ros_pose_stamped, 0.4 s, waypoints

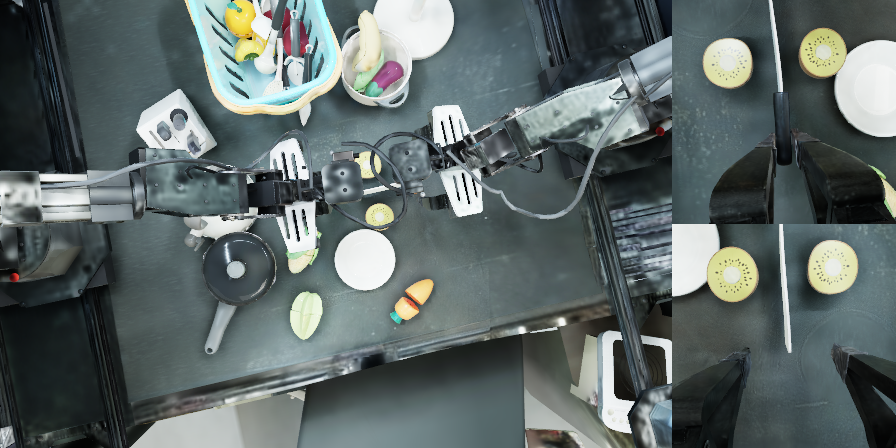R -40 -132 64, 1 39 -92, 100 -3 0, 61. L -38 11 62, -2 -50 -86, -100 5 0, 11. Camera -118 20 727, 5 -2 -100, -22 -97 0
right_pose: {position: {x: -0.0397, y: -0.1317, z: 0.0638}, orientation: {x: -0.704, y: -0.681, z: -0.143, w: 0.142}}
right_gripper: {position: 0.0612}
left_pose: {position: {x: -0.0376, y: 0.0114, z: 0.0618}, orientation: {x: 0.665, y: -0.700, z: 0.180, w: 0.188}}
left_gripper: {position: 0.0111}

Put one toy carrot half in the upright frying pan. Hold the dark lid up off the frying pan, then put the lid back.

right_pose: {position: {x: -0.0918, y: -0.1523, z: 0.1339}, orientation: {x: -0.638, y: -0.747, z: -0.123, w: 0.141}}
right_gripper: {position: 0.0625}
left_pose: {position: {x: -0.0375, y: 0.0042, z: 0.1081}, orientation: {x: 0.659, y: -0.701, z: 0.190, w: 0.195}}
left_gripper: {position: 0.0000}
